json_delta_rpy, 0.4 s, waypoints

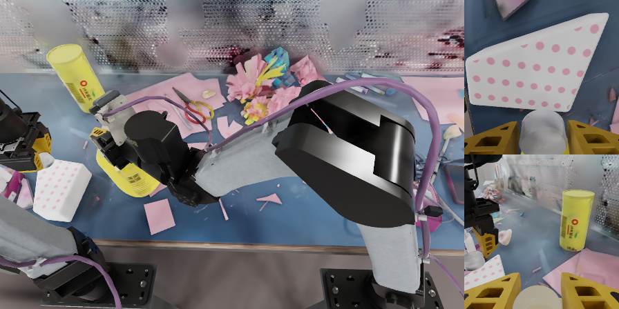R 251 265 195, 57 82 -6, 82 -57 0, 25. L 219 427 127, 0 -1 -100, 100 9 0, 31. Camera -83 -3 566, 59 4 -81, 3 -100 -2

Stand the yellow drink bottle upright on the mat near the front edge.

{"right": {"position": {"x": -0.9, "y": -3.4, "z": 32.3}, "rotation": {"roll": 2.9, "pitch": -1.5, "yaw": -0.2}, "grip": 0.00}, "left": {"grip": 0.00}}
